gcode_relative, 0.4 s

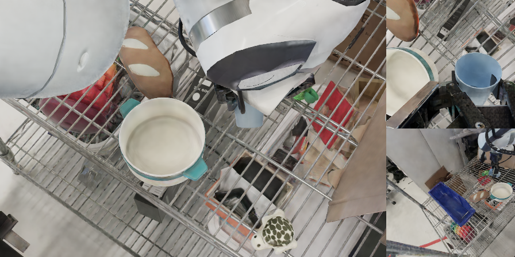R 700 -45 83, -3 21 -98, 73 -66 -16, 45. Camera 323 -244 912, 32 26 -91, 62 -78 0

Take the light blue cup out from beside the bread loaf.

G91 G1 X-9.7 Y-34.1 Z-10.2 A-13.5 B7.5 C-5.2 S4.5
